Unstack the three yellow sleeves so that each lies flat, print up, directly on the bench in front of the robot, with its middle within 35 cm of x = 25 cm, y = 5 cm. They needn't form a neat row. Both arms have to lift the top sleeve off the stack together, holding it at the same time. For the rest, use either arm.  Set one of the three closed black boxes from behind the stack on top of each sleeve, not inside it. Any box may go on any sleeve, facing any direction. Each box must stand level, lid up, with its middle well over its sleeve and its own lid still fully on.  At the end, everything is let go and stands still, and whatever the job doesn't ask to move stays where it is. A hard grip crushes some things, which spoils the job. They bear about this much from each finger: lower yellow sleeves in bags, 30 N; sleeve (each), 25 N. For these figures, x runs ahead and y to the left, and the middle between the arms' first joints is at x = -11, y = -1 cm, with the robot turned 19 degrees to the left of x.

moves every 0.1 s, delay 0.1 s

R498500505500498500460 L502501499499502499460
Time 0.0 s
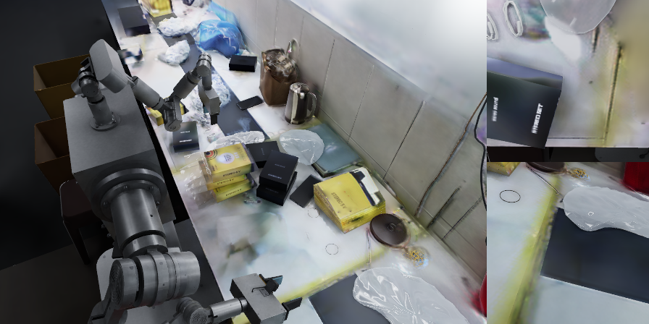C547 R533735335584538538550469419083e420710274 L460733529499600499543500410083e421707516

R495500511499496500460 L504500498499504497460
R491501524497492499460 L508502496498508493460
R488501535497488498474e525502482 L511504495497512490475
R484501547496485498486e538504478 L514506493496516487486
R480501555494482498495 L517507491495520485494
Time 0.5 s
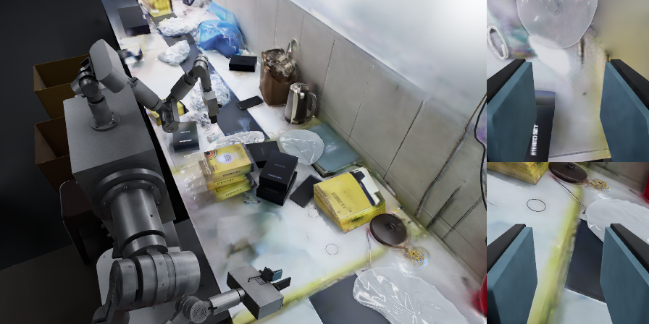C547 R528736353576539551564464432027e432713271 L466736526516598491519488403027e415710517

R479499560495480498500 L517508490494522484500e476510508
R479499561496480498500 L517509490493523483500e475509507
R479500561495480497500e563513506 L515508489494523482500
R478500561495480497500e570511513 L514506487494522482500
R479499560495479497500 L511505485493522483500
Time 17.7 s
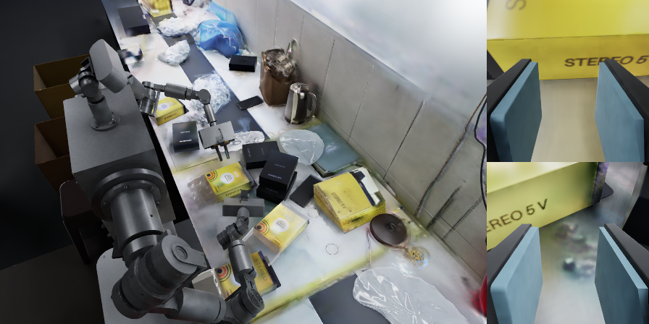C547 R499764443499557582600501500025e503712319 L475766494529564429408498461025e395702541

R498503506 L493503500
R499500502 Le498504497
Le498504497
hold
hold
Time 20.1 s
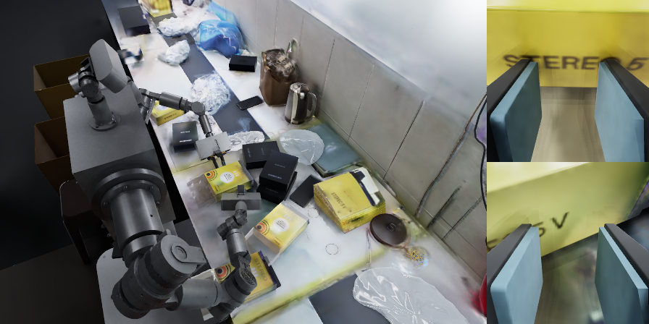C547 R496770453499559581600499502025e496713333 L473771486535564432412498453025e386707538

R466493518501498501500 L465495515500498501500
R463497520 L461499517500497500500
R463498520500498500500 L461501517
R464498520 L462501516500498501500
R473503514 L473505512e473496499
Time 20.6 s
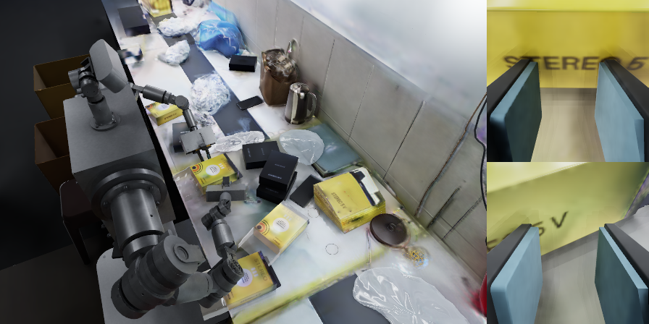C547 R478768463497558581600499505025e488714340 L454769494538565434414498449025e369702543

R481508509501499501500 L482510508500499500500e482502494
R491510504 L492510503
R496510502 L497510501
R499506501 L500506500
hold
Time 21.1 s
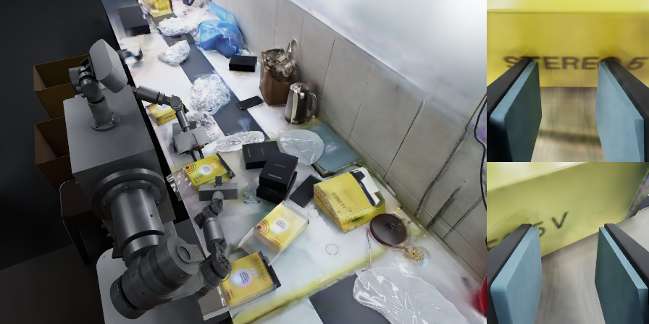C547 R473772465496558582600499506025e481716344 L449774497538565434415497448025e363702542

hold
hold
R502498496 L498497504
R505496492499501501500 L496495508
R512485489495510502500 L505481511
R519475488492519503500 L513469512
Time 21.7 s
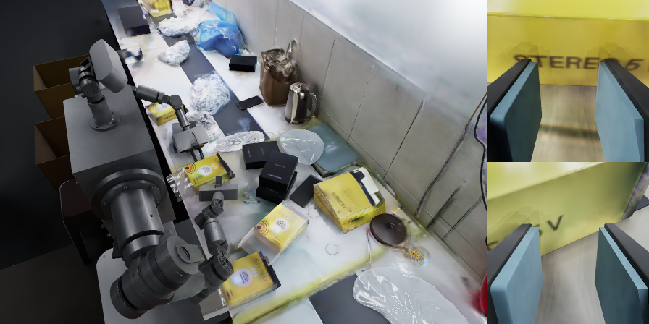C547 R476770462500561579600501499025e481716342 L449770498538564433414497448025e364700543

R523464486494526507500 L526460511500497500500
R527461482496531509500 L534456510500494499500
R530470476507531512500 L547465500500487498500
R531479472518530513500e478520465 L557475490500481497500e517518488
R532492465522529512500e472522455 L559481481500479496500e519533476
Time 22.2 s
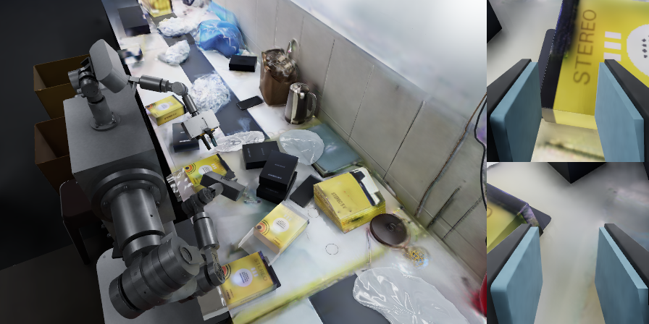C547 R492753451531559575583522448025e473721336 L470752501551564442426498432025e372700543

R529494465525527511500 L560485479499477496500
R529499464525527512500 L560487477499476496500
R529499464525526512500 L560487477499476497500
R524502469523523513500 L557489477498477496500
R520505474522520514500 L554492479498477496500
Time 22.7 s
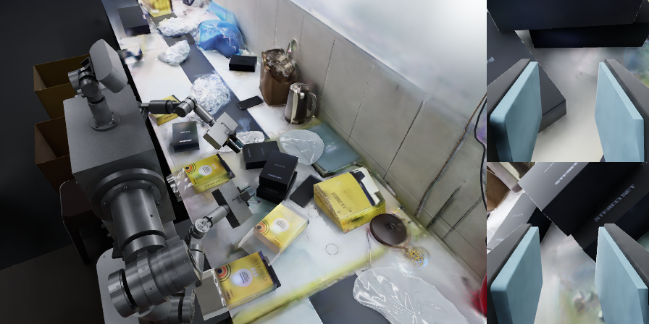C547 R508749433559532574543566438025e457727318 L502745491575559472463502407025e387719517

R515506481522516515500 L549497480498477497500
R512508484522513516500 L548499480498477497500
R511510486522511516500e513501491 L548501480498477497500
R510511487522510516500e514500493 L548501480498477497500
R509509489520509514500 L543501481499479498500e536481451
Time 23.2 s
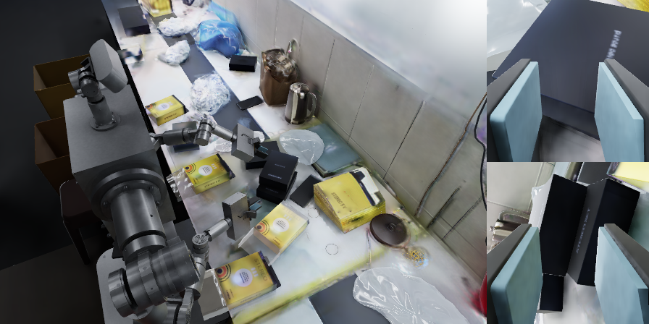C547 R514753425569520569503595469025e456728314 L528746483583555507508501400025e407724480

R507508490518508513500 L539501482499481498500e538480491
R505505493512506509500 L527500489500488498500
R503504496507504505500 L517499494501493499500
R501502498504501502500 L508500498500496500500e512494508
L503498500
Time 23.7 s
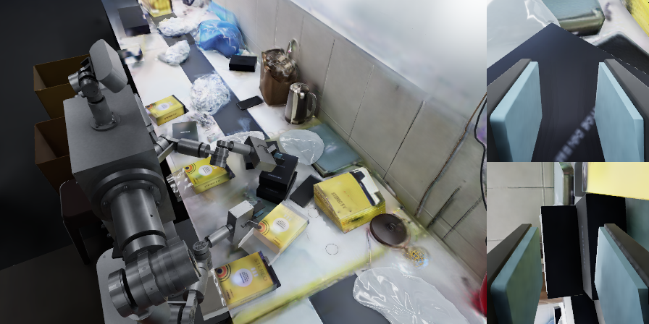C547 R516756422573517567487599489025e458728313 L540747477581554524529500404025e420717472

hold
hold
hold
R501500500500501500540 L500506500500500499515
R502500500500501500540 L500511499501501499515
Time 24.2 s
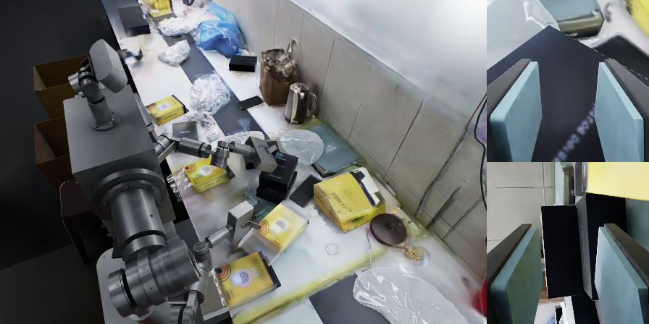C547 R516756422573517566487599489039e458728313 L541747477582552524529499404034e421717474

R501500500500500500540 L499513499501501500506e501501516
R501500500499500500524 L499514500e503500520
R501500500500500500508 L500510501
L500507500
L500504500e503499510
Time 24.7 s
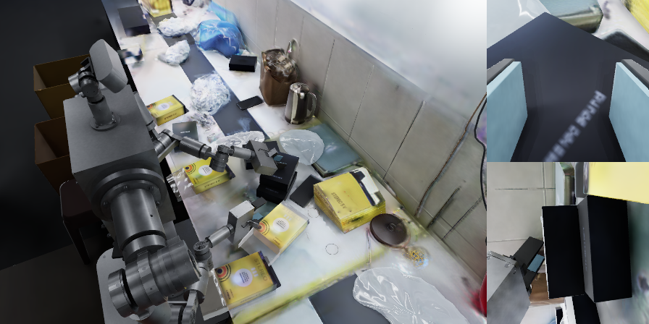C547 R517756422573517566487599489081e459728313 L541751476583551524528500404040e421717479

L499503500e503499510
L499502501
hold
L499502500
L499502500
L499502500
L499502501
L498502498
L497502495
L495503491
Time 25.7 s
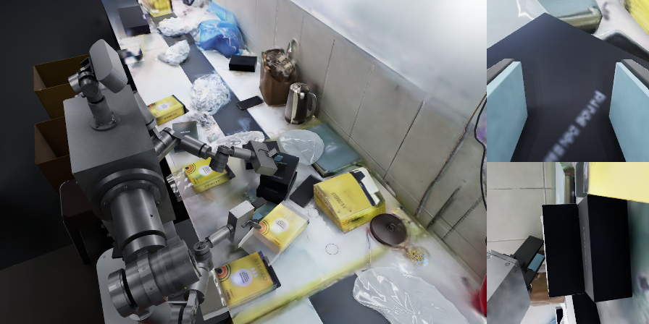C547 R517756422573517566487599489081e459728313 L541751476583551524528500404040e422717481

L493503488e501500505
L494503490e502499508
L494502490
L493502488
L493503486
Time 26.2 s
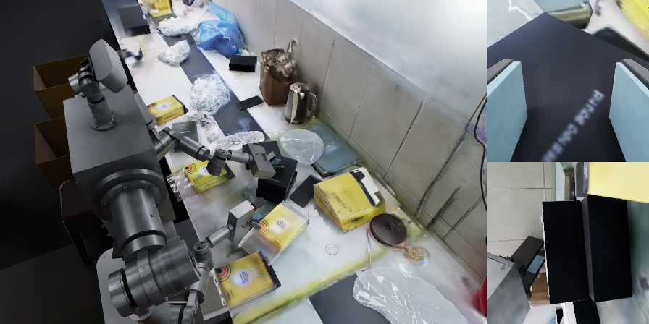C547 R517756422573517566487599489081e459728313 L538751470583551524528500404040e422717480

L493503487
L493503486
L493503487
L492503487
L492502487
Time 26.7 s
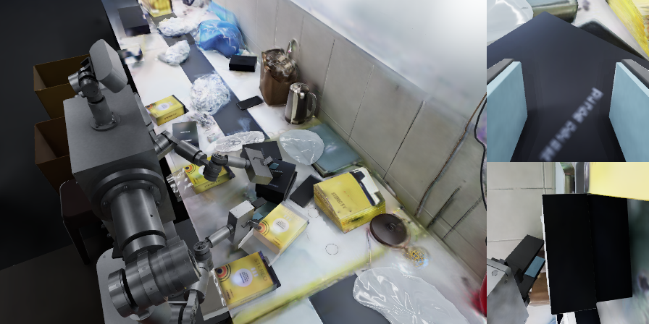C547 R517756422573517566487599489081e459728313 L535751464583551524528500404040e420718476

L493502487
L493503486
L493503486
L494502488
L495503491
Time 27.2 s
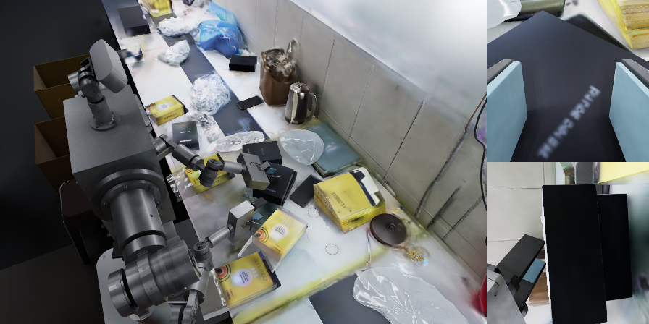C547 R517756422573517566487599489081e459728313 L532751457583551524528500404040e418719473

L496503493
L497497496
L498491499
L497480503
L497469507
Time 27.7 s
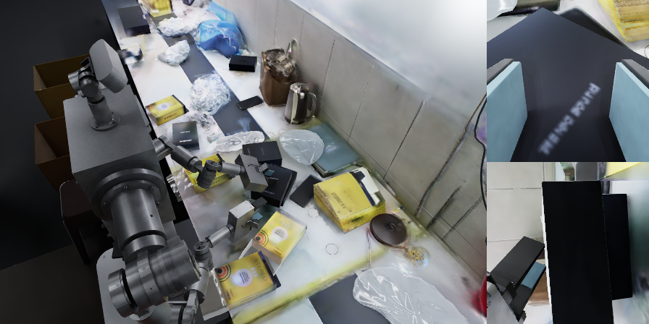C547 R517756422573517566487599489081e459728313 L529749456581553524528501404040e417720472

L492467518
L487469528
L487474529
L488477527
L492484518
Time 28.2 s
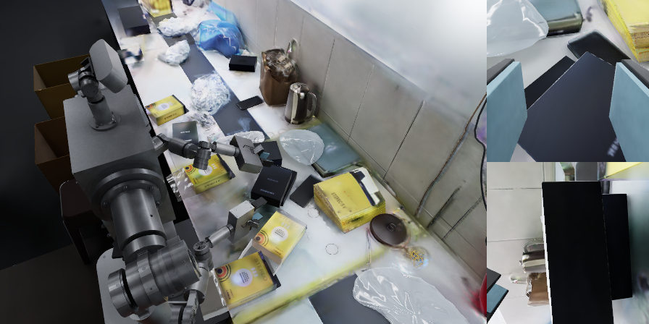C547 R517756422573517566487599489081e459728313 L524733468581553524528501404040e415721477

L496491511
L498496505
L499499502
L500501500
L500502500
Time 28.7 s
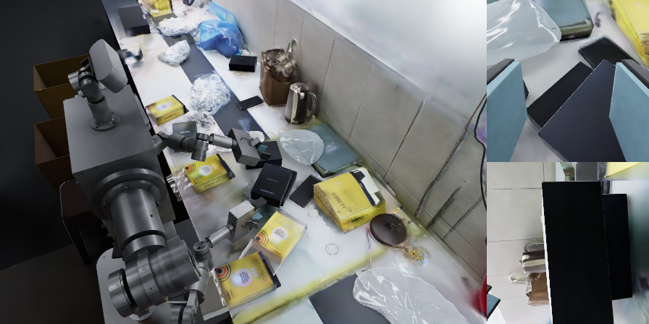C547 R517756422573517566487599489081e460728314 L523731471582553524528500404040e414722480

L500500500
L500500500
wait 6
R504500503
R508501506
R515503513
R522504519
R521502519
R518502516
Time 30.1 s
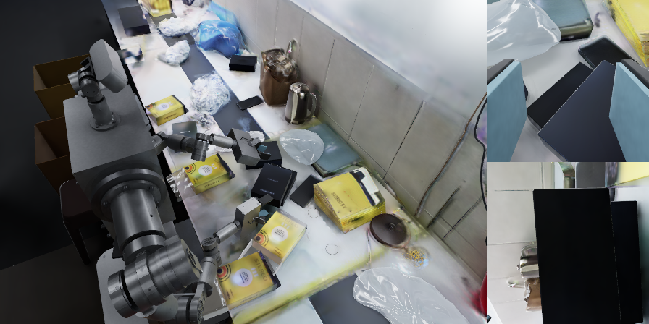C547 R525758428573516566488599489081e465727321 L523731471582553524528500404040e414722480

R516503515
R516502514
R512501512
R509501509
R505501505
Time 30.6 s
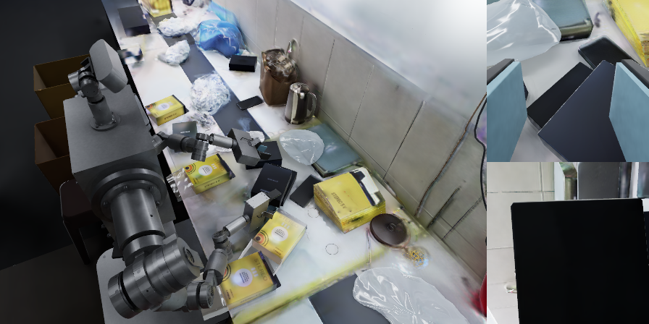C547 R532759435573517566487599489081e470724328 L523731471582553524528500404040e414722480

R502500502
hold
hold
hold
R499500500499500500461
R499500500499500500461
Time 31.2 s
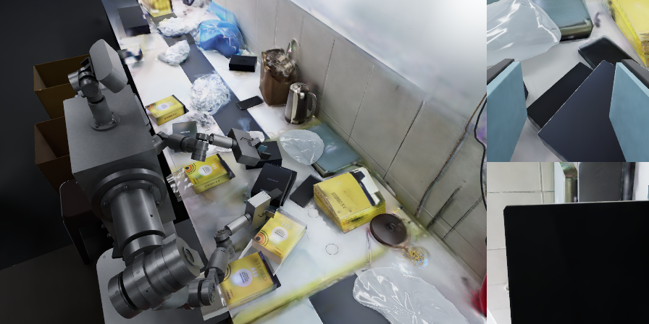C547 R532759435573517566488599489067e471724329 L523731471582553524528500404040e414722480

R500499500500500500475
R500500500500500500490
R500500500500500500490
R500500500500500500490
hold
